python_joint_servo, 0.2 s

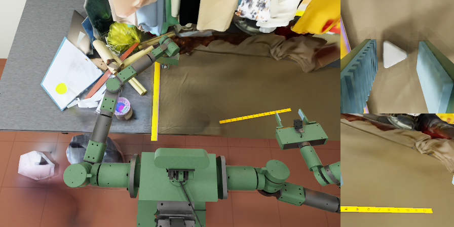R joints 152 17 -70 -141 112 87 37, 261 -470 303, 92 0 -40, 12 -95 27, 86. L joints -6 101 8 -37 -96 84 -39, 662 67 16, 11 -2 -99, -15 -99 0, 31. Camera -28 40 1119, 33 -1 -95, 2 -100 2
right.servo_j([2.653, 0.288, -1.224, -2.465, 1.958, 1.511, 0.644])
right.gripper.move(0.086)
left.servo_j([-0.097, 1.766, 0.137, -0.638, -1.682, 1.466, -0.676])
left.gripper.move(0.031)

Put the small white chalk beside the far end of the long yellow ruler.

left.gripper.move(0.030)
